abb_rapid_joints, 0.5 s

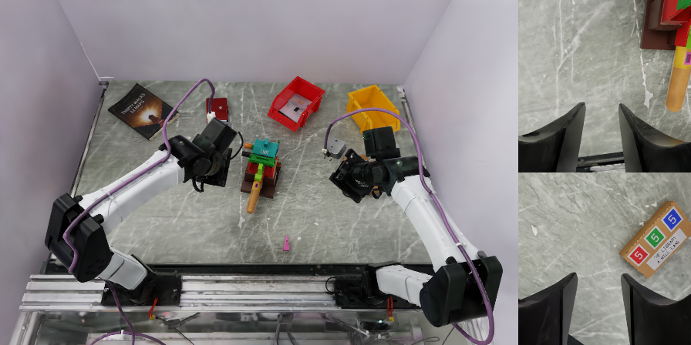R joints 11 66 56 -50 -11 -44, 255 -246 145, 43 29 -85, 79 -57 21, 49. L joints -39 83 69 -49 -16 -23, 269 125 151, 52 -8 -85, -20 -98 -3, 37. Camera -200 28 953, 52 -3 -85, 0 -100 3
T_ROB_R: MoveAbsJ [11.0,66.2,55.5,-50.3,-11.4,-43.6], vmax, fine, tool0;
T_ROB_R: g_MoveTo 49.0;
T_ROB_L: MoveAbsJ [-39.3,82.6,69.4,-48.8,-16.0,-23.1], vmax, fine, tool0;
T_ROB_L: g_MoveTo 37.3;

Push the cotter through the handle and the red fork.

T_ROB_R: MoveAbsJ [18.3,64.1,53.1,-53.6,-9.6,-51.8], vmax, fine, tool0;
T_ROB_R: g_MoveTo 48.9;
T_ROB_L: MoveAbsJ [-22.4,73.1,61.5,-46.3,-5.6,-6.9], vmax, fine, tool0;
T_ROB_L: g_MoveTo 38.3;
